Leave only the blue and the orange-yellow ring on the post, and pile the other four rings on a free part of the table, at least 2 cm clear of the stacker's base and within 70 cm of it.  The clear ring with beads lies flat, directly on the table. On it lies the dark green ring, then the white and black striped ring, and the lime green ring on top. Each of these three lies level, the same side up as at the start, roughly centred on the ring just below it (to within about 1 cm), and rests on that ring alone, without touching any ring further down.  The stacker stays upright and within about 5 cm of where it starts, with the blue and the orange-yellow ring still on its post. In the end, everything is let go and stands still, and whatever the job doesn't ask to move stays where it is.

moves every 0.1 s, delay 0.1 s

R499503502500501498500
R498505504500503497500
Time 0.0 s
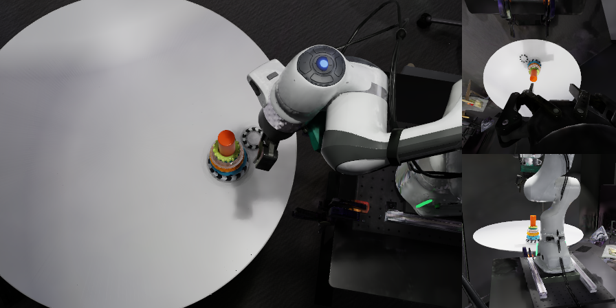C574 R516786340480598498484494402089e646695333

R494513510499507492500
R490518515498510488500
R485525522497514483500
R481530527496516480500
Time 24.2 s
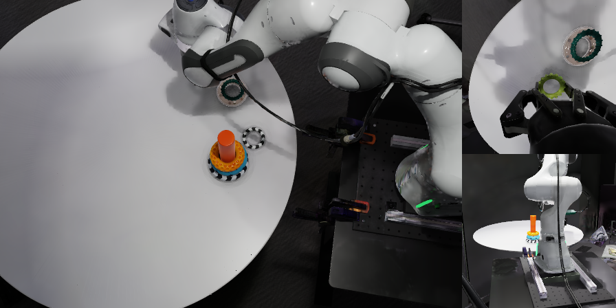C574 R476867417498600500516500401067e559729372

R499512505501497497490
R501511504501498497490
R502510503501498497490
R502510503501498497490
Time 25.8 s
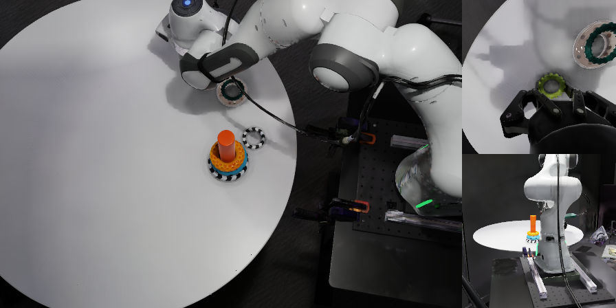C574 R475874419500600500520500402067e557736374

hold
hold
hold
R501499499500500499523
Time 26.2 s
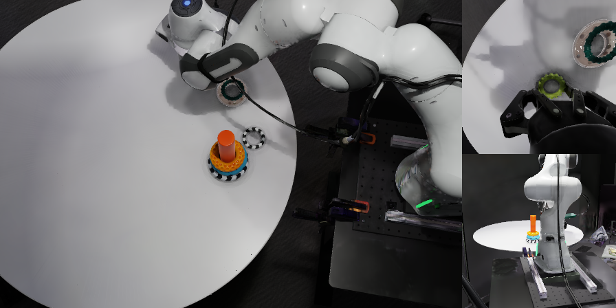C574 R475874418500600500519500402067e557736374

R501500499500500499523
R500494500500500499523
R500488500500500500514
R503476496500499500505
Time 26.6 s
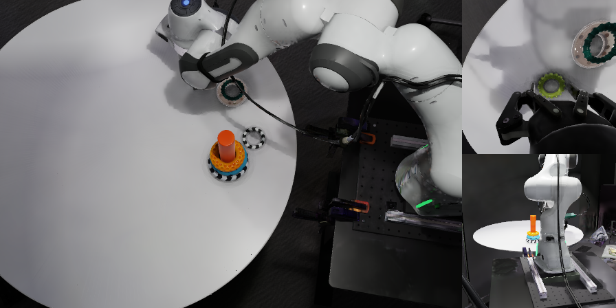C574 R475874418501600500519500402087e557735374

R507465492
R518465480500496500500
R529469469500493500500
R533478468500493499500
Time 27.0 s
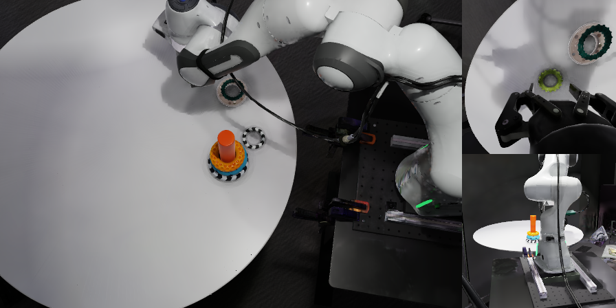C574 R475868417500600500520500402089e559732373

R538485464500492500500
R540488463501491501500
R542489460501489502500
R534490469501491502500
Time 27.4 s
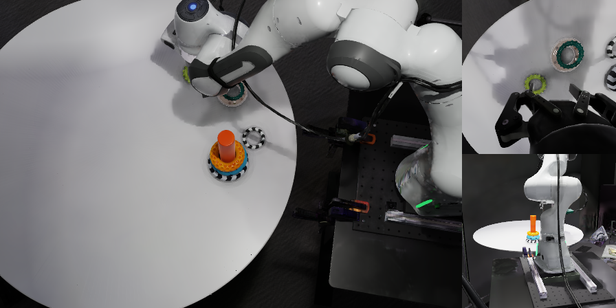C574 R482865408502600499526498403089e563724369

R534488469501491502500
R535487468502490502500
R539487464502489502500
R532488472502491502500
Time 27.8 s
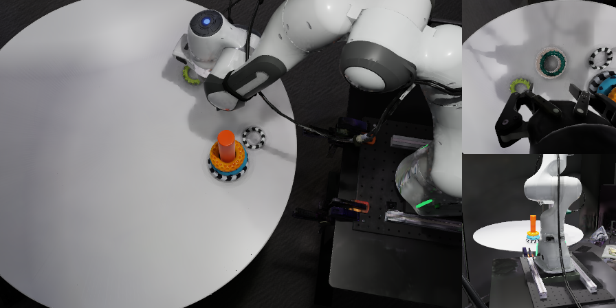C574 R490864399503600499533498406089e566718366

R533487470501491502500
R535486470501491502500
R538486466501489503500
R531487474502491503500
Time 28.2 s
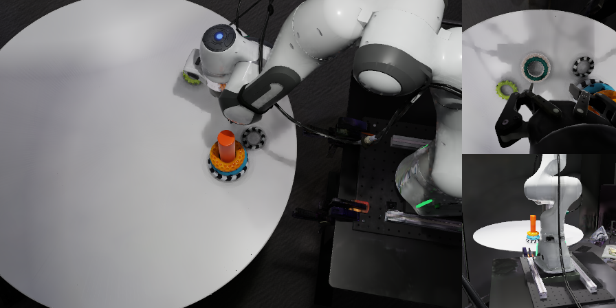C574 R497863390503600499539497408089e570713363

R533487472502491503500
R534487470502491503500
R536487468501490503500
R530488476501492503500
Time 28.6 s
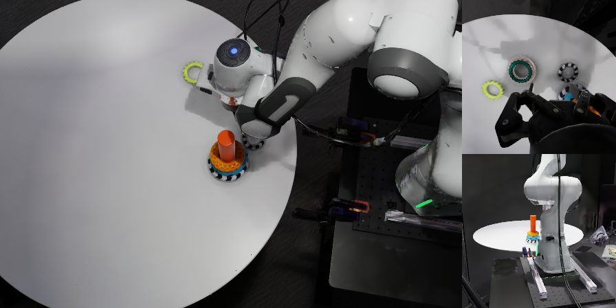C574 R505862381503600499546498411089e574709359

R527491480501493503500
R523494484502494503500
R521497485502494503500
R518497487502494503500
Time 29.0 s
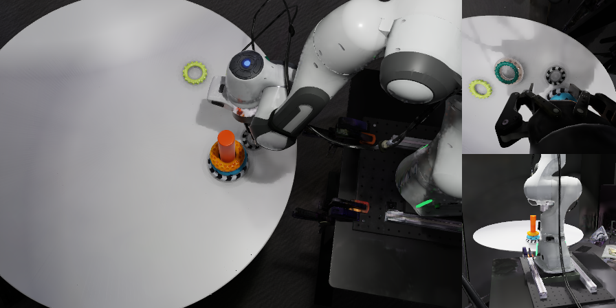C574 R511862374503600499550498414089e577706357

R514499492501496502500
R510500496501497502500
R507501499501497503500
R506503500502497503500
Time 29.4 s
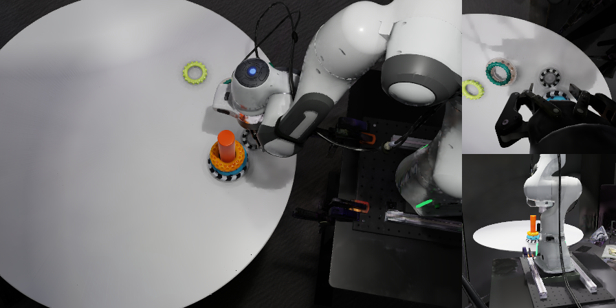C574 R514864371503600499552497415089e577706356

R505506500502497503500
R505508500501498503500
R505508501501499502500
R504505502
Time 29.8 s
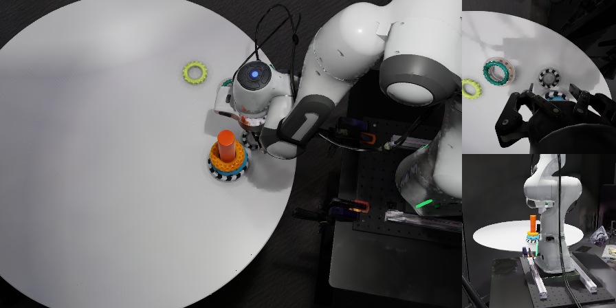C574 R514865370503600499554498416089e576706356

R503502503
R502500504502499503500
R502499504502499503500
R502499504502499503500
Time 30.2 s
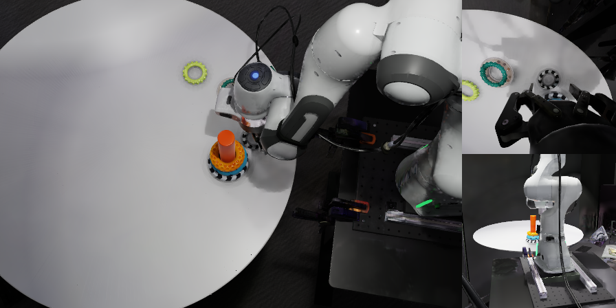C574 R515866370502600499554498416089e575707357

R504500502
R504499501
R503499500
R501498501
